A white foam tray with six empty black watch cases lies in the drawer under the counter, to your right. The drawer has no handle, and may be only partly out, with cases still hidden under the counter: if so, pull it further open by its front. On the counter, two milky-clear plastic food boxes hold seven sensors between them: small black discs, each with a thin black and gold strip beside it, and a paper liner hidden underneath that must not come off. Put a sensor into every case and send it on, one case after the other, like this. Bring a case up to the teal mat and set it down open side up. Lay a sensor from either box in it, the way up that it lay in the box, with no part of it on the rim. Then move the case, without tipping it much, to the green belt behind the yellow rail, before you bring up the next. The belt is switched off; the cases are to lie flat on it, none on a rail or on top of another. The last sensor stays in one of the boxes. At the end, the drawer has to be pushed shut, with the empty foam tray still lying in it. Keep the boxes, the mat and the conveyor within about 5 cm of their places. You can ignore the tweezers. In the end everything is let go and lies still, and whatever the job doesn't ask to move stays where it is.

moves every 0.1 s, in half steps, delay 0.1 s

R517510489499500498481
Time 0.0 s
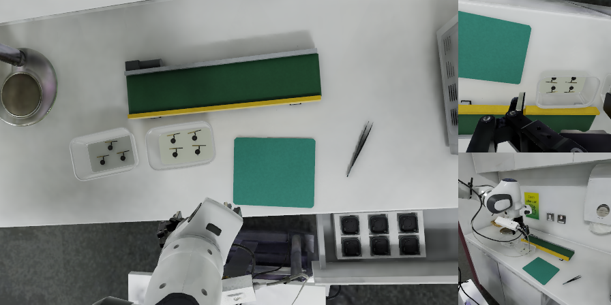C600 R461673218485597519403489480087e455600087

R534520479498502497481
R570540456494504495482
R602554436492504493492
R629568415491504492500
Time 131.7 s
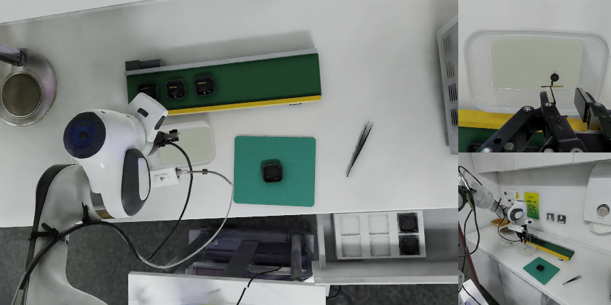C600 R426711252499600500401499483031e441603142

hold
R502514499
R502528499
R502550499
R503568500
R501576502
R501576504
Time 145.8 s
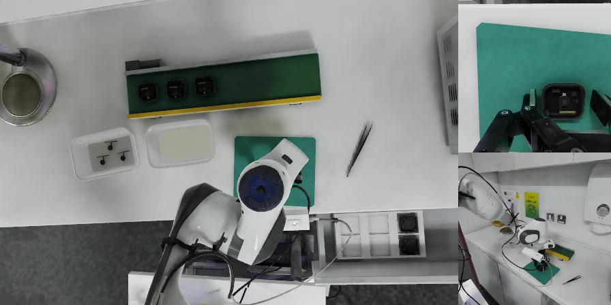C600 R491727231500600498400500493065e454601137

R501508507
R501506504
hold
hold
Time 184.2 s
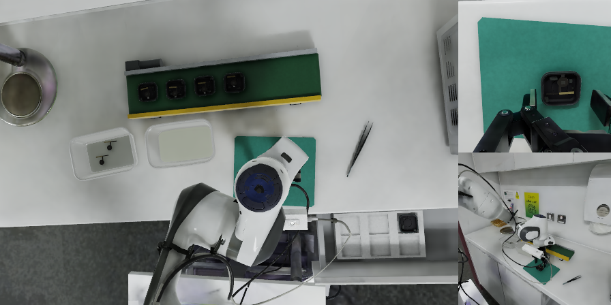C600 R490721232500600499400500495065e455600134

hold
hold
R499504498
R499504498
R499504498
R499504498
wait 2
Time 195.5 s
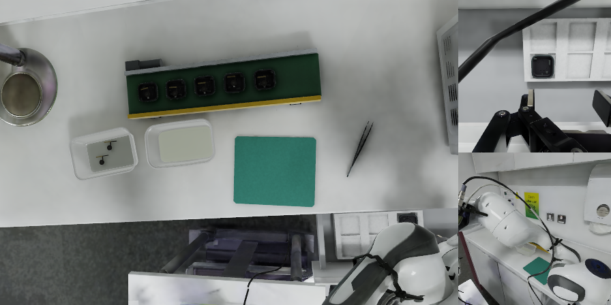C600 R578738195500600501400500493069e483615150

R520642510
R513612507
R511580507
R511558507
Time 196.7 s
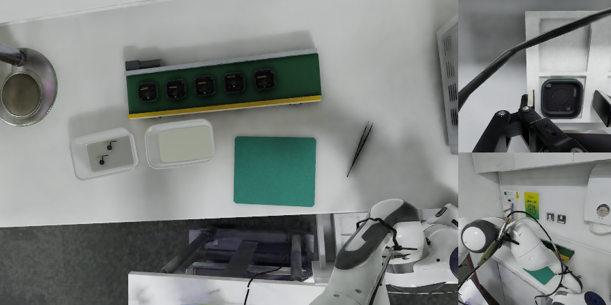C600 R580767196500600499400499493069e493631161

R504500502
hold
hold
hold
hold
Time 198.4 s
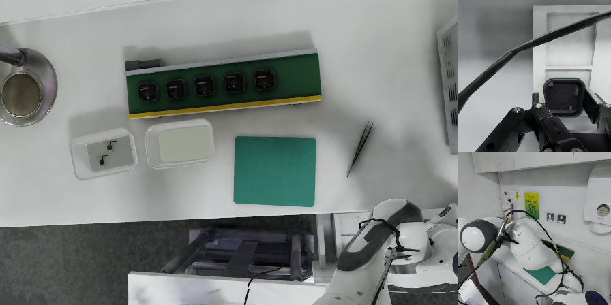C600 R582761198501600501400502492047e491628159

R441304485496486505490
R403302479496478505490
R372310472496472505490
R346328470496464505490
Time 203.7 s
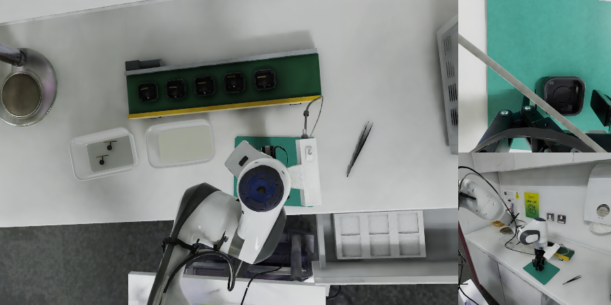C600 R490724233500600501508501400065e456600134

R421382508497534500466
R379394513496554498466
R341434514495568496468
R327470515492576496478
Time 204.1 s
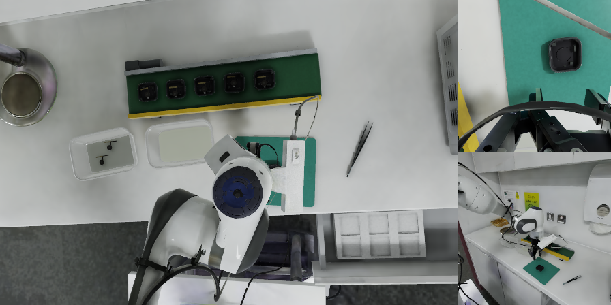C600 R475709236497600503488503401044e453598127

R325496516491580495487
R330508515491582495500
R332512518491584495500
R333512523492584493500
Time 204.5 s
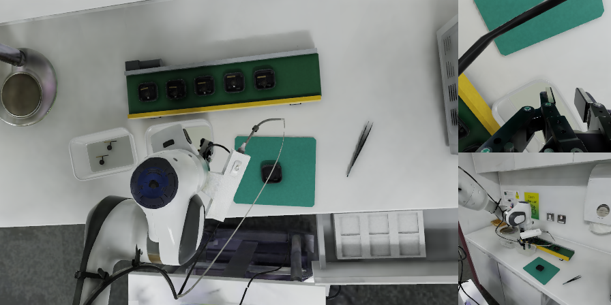C600 R446708238497600502451500413031e449598126

R332514531494584495500
R330514538494584495500
R331516542494584495500
R327518545494586495500
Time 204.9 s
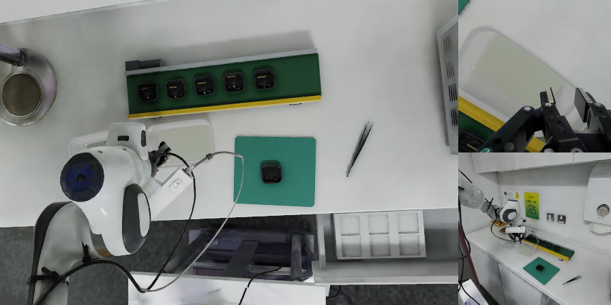C600 R418708240497600502421499439031e445599130

R337518545494580495500
R347518545492576493500
R375518541494564492500
R398516538493556491500
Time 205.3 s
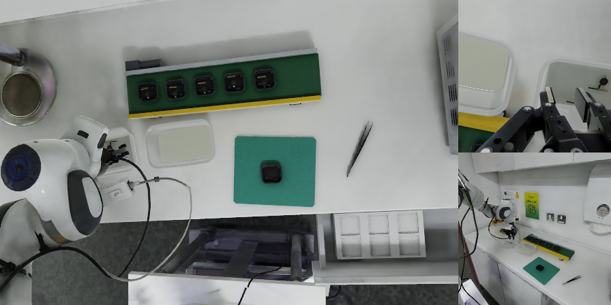C600 R393710243496600502404497472031e439602138

R429514532493542491500
R454512528494532492500
R477510523495522491500
R493508518495514491500
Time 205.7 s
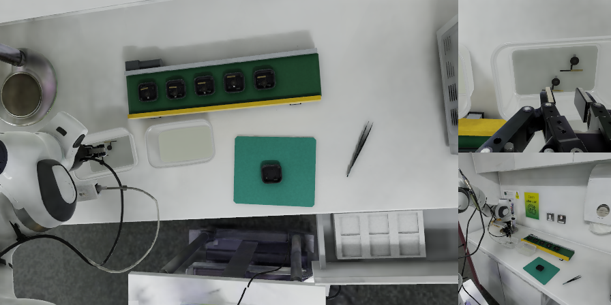C600 R383711246496600502401496488031e435605143

R503508513495510491500
R503506510495506491500
R505508509495506491500
R505508509495506491500
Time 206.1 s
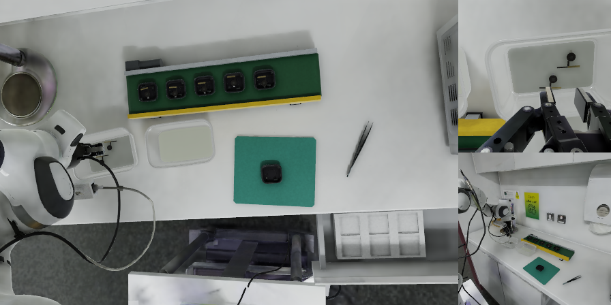C600 R383711246497600501401497490031e435605144

R502508509497504492500
R501506507
R501504504
hold
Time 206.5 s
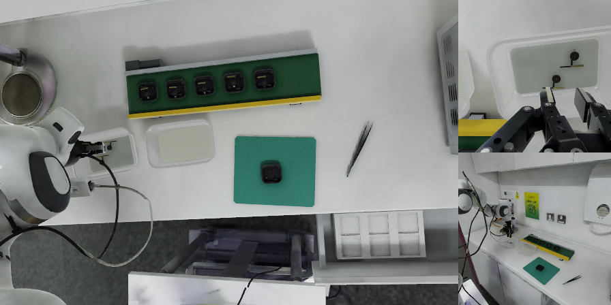C600 R383712247500600500400500492031e434606146

hold
R503496498
R502496496
R502498496
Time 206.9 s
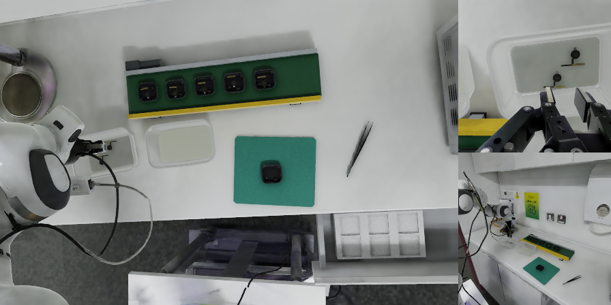C600 R383712248500600500400500492031e434607147

R502498496
R502498496
R502498496
R502498496
R502498496
R502498496
R502498496
R502498496
R502498496
R502500496
R502500496
hold
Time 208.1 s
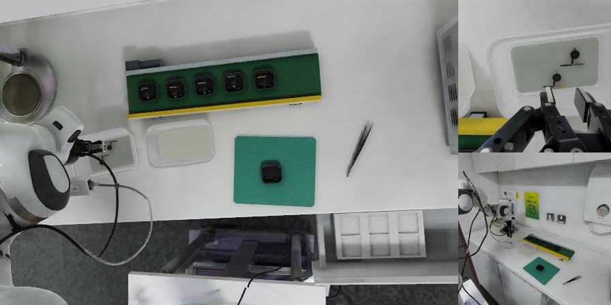C600 R383711247500600500400500492031e434607146

hold
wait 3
R498516501
R497530502
R495550504501496502500
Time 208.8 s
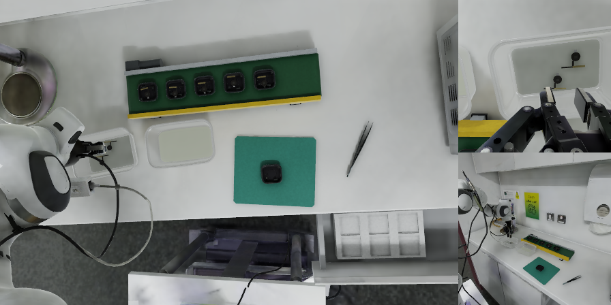C600 R384712246501600499400501492031e434607146

R492566506
R490576513
R488580514
R488568517
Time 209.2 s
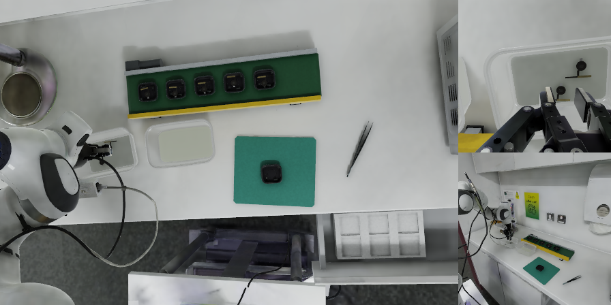C600 R384720245501600499400501491031e434607148

R488552517
R489536519
R489524519
R491518517
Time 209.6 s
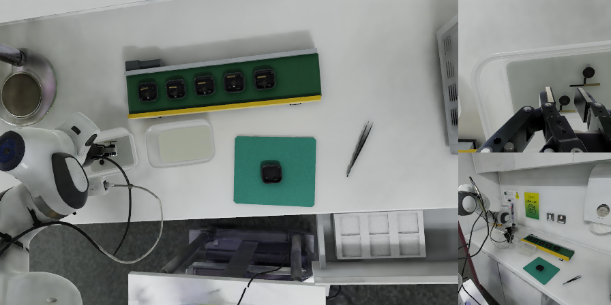C600 R384726245501600498400501491031e433609150

R489514516
R489514516
R489514516
R489514516
R491514515
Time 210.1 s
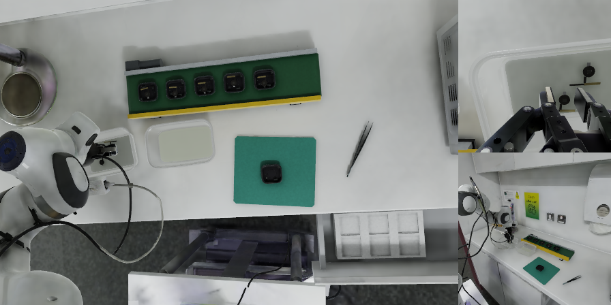C600 R383726246500600500400500491031e433609151

R493510511
R496504508
R498500507
R499496506
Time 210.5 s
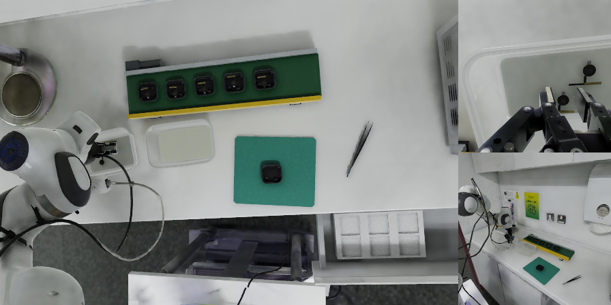C600 R383728247500600500400500490031e432610152

R499496506
R500496503
hold
hold
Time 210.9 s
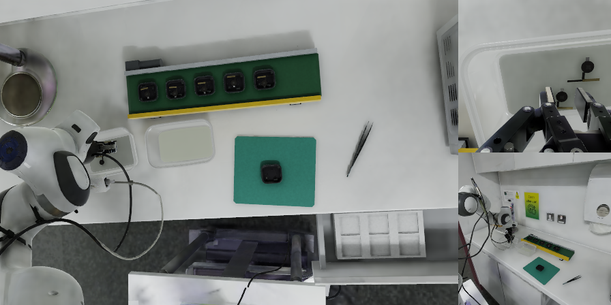C600 R382727247499600501400500490031e432610152

hold
R503500498
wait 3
R502504499497500500493
R502508499497500500493
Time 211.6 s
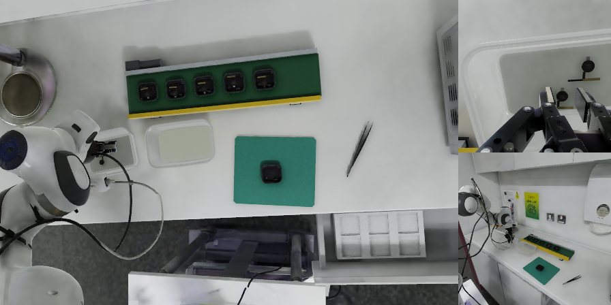C600 R382727247500600501400500490029e432610152

R502510499497500500494
R500510497
R500506497
R500504497
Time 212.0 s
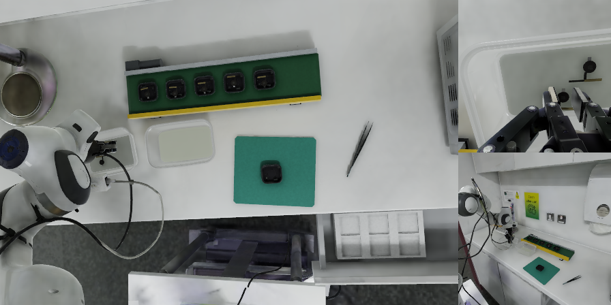C600 R383728248500600500400500490023e432610152

R500504497499500498477
R500504497499500498477
R500504497497500500479
R500506497497500500488
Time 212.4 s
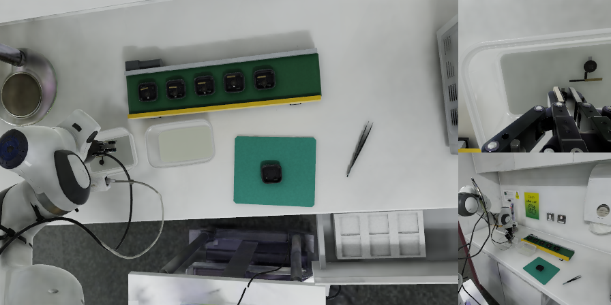C600 R383728248500600500400500490012e432610152

R500506497497500500488
R500506497498500501488
R500504497
R500504497
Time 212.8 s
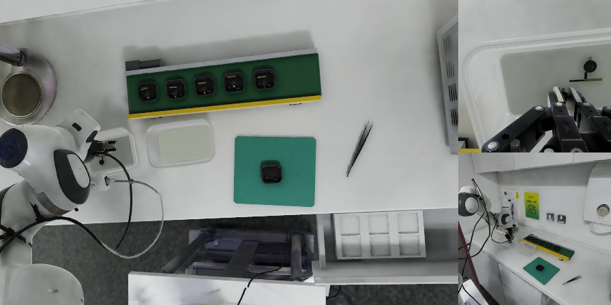C600 R383728248500600500401500490012e432610152

R500504497
R500504497
R500504497
R500504497
R500500497
R500494497
R500478497
R500460497
R500424497
R499388498
R513358497
R528342494
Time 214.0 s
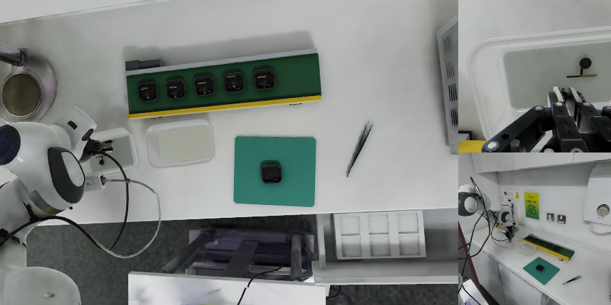C600 R383720248501600498401500490012e433609150

R585378482
R634418474
R676460465
R694486454
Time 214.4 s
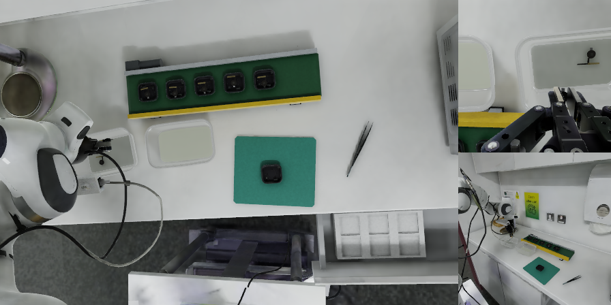C600 R398707248501600498401500490012e438604143

R696494447504502502490
R689494447507502502490
R683492449510502503490
R680492455510502503490
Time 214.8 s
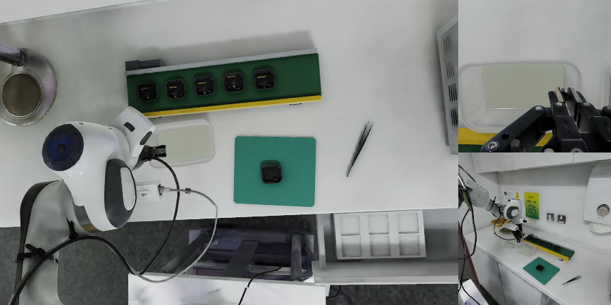C600 R429709242501600495400501491012e445600136

R678496456510502503490
R679502460510500503490
R677512461511500501490
R676520465511500501490
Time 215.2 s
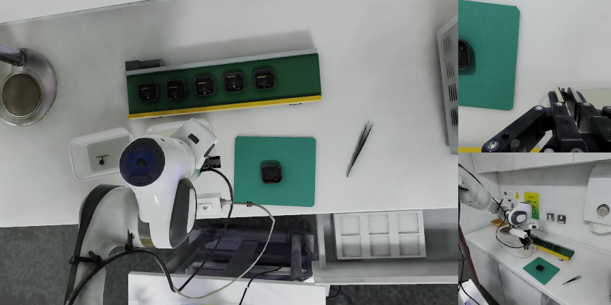C600 R458711237500600495400500492012e450599131

R665528468511500501490
R653532473510500500490
R622536481510500500490
R597542491509500498490
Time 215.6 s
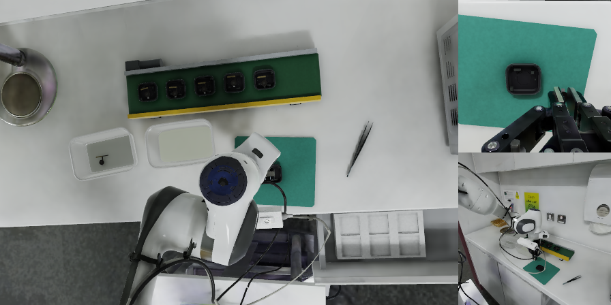C600 R483717231500600496400499492012e454599131

R554542501509500498490
R526538508507500499490
R507522512507500499490
R501506514510500500490
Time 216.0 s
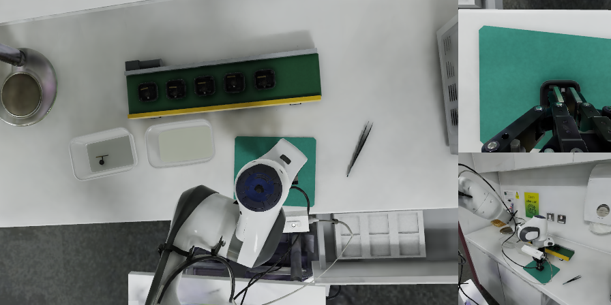C600 R490724229500600495400499492012e456600134

R501494514510500500490
R500488513510500500490
R500488510509500498490
R500488510509500498490
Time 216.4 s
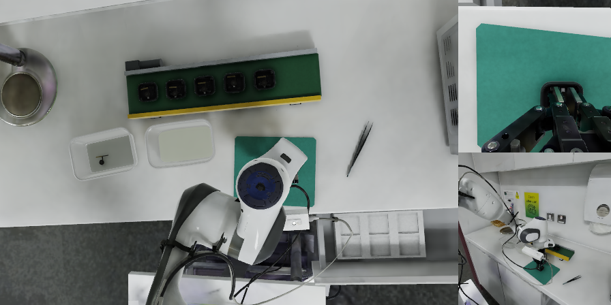C600 R490725230500600496400499491012e456600135

R499490508507500499490
R497490502
R496492498
R496494495
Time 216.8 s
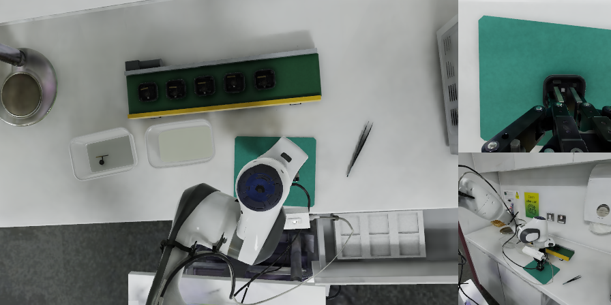C600 R491724232500600499400500491012e456600135

R496496495
R496498495
hold
hold
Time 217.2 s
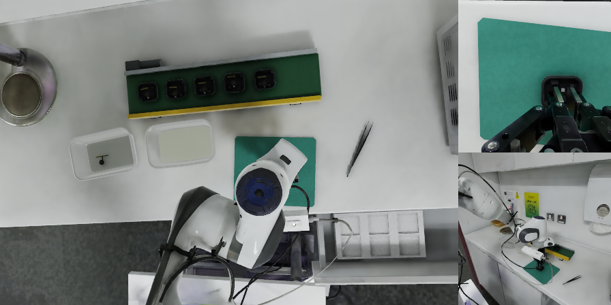C600 R490723231500600500400500491012e456600134

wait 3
R499504498
R498506494
R498514494
R499520496
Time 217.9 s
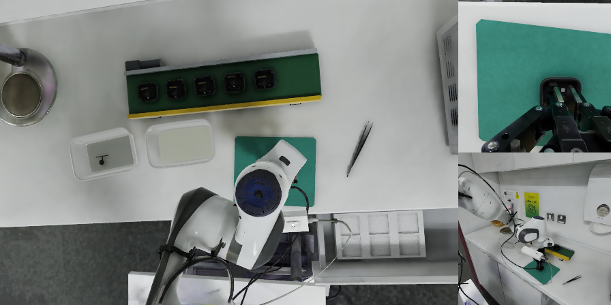C600 R490724230500600500400500491012e456600134

R499516498
R500512500
R501508502
R502508503
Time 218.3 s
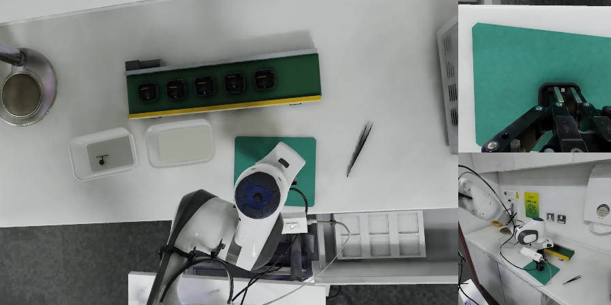C600 R489726230500600500400500491012e456600134

R502506503
R502506503
R502506503500502500514
R502506503500502500506
R502506503500502500506
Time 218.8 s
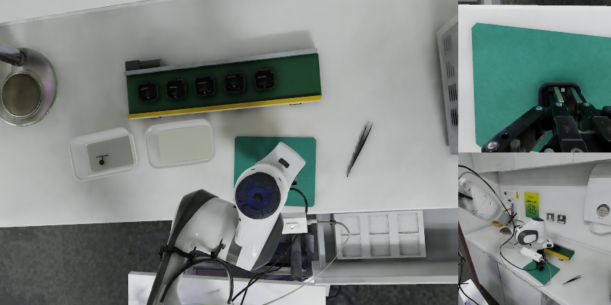C600 R489726230500600500400500492020e456600134

R502504503
R500488503
R500474503
R503468508
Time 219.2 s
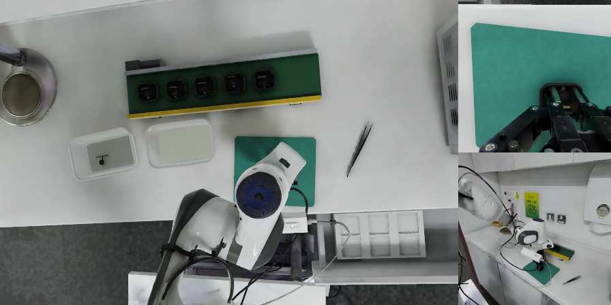C600 R490726230500600500400500492018e456600134

R506464511
R505468506497500500540
R502474499496500501540
R499478493496500501540
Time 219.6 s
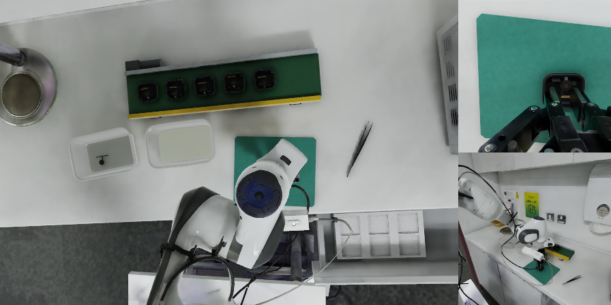C600 R491724232500600502400500492029e456600134

R498482491496500501535
R498482491496500501526
R498482491496500501517
R499484493496500501509
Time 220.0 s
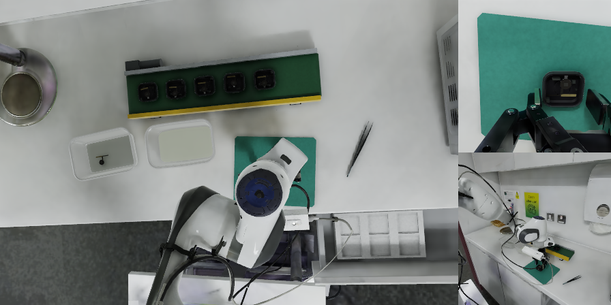C600 R490723232500600501400500492064e456600134

R501486494
R501492494
R502498496
R503502498
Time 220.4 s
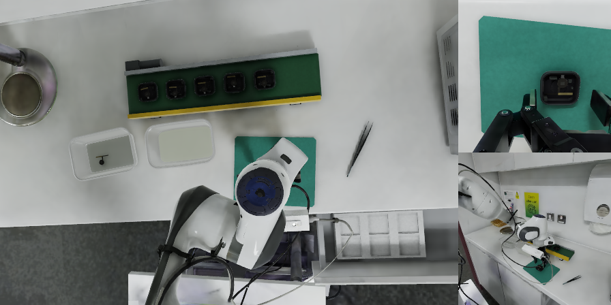C600 R490721232499600500400499492065e456600133

R503504498
R503504498
R503504498
R502504499
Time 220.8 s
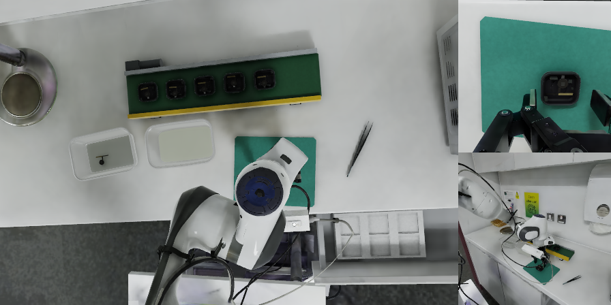C600 R490721232500600500400500491065e456600133

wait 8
R500516503
R500532500502502499500
R500540503
R501542507
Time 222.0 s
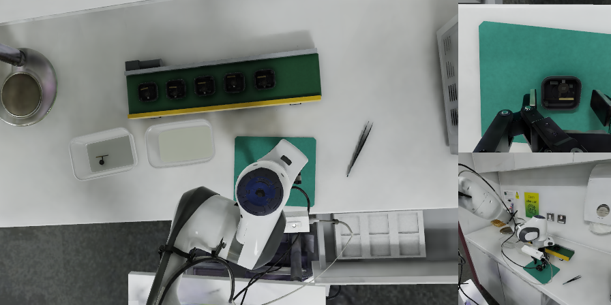C600 R490724230500600499400500492065e456600134

R500530510
R499518511
R499508511
R497502512
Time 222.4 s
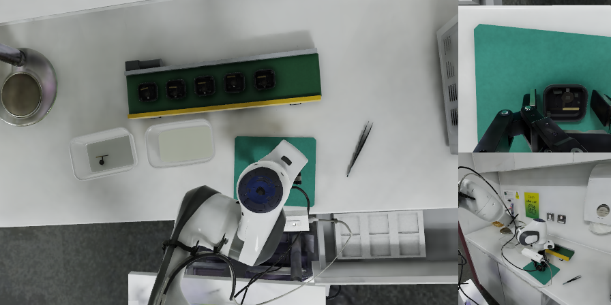C600 R491728230500600498400500493065e456601136

R497502512
R497502512
R496502508
R495502506
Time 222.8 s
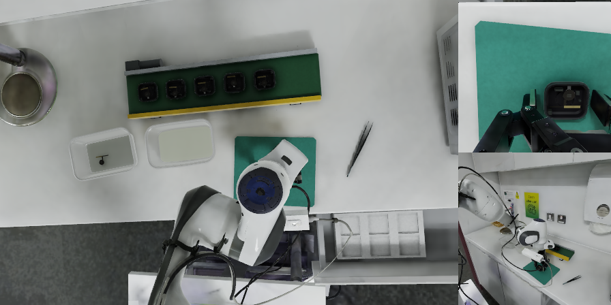C600 R491727231501600499400501493065e456601136

R495502504
R497502502
hold
hold
